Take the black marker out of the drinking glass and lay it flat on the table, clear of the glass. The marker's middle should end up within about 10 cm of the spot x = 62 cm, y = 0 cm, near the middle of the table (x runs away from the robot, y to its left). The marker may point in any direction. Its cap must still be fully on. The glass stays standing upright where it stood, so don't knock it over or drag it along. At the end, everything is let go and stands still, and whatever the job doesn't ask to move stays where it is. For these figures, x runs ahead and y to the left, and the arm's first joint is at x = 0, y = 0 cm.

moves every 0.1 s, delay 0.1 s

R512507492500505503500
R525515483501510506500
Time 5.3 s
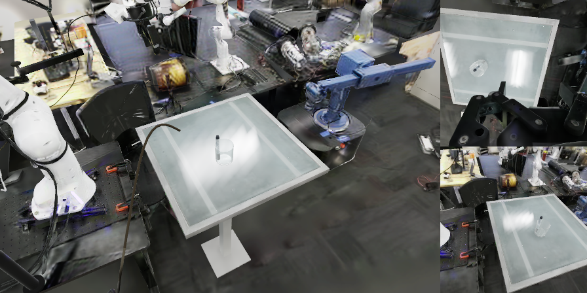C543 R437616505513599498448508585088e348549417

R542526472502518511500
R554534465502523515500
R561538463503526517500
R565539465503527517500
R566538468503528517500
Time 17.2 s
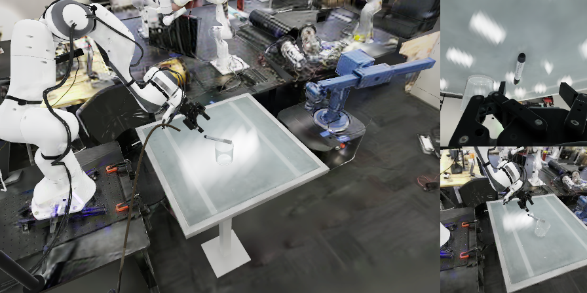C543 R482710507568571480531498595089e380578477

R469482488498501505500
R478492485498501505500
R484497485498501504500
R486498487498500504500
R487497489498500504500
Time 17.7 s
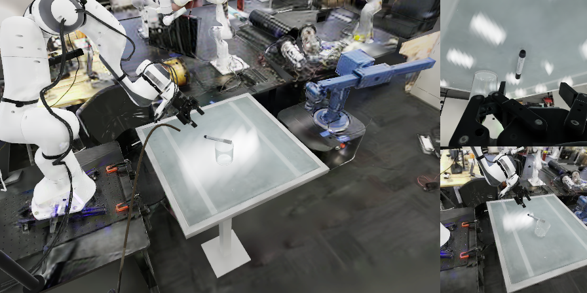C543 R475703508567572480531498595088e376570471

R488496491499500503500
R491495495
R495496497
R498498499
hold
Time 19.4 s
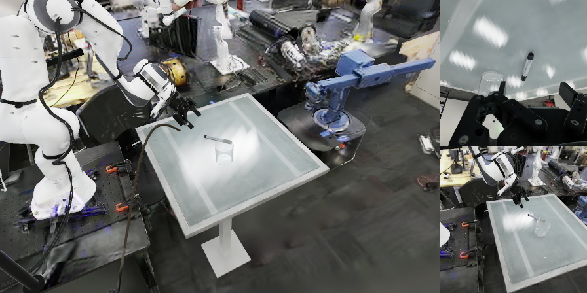C543 R472702505564573479531500595088e375567468

R502500502
R501500502
hold
hold
hold
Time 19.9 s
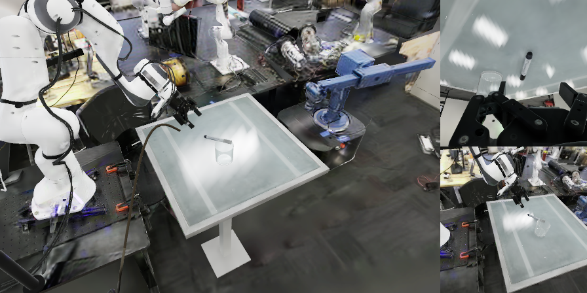C543 R472702505565573479531500595088e375568468

hold
hold
hold
hold
hold
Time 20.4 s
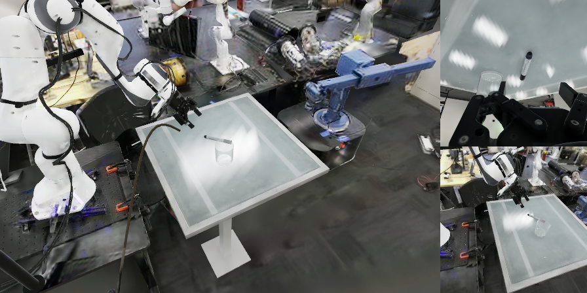C543 R472702505565573479531500595088e375568468

done
